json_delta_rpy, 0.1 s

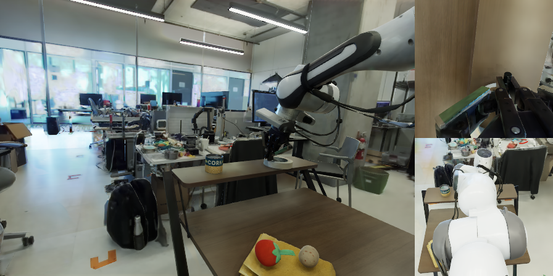R 864 4 174, 31 9 -95, 93 18 32, 12. Camera 277 547 371, 89 -42 -17, -42 -91 5

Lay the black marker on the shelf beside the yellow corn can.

{"arm": {"position": {"x": -1.4, "y": 7.6, "z": 12.8}, "rotation": {"roll": -0.4, "pitch": -0.3, "yaw": 0.2}, "grip": 0.00}}
